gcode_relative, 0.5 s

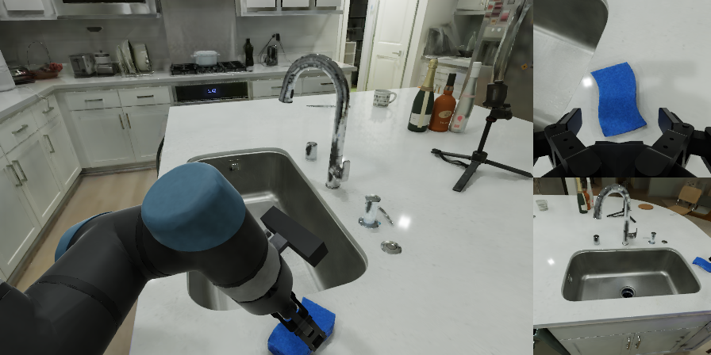R 446 -371 94, 42 -13 -90, -29 -96 0, 85. Camera 201 -511 487, 70 52 -49, 59 -81 -2

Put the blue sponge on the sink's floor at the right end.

G91 G1 X8.7 Y-0.7 Z-21.3 A-0.1 B-0.1 C0.5 S84.6
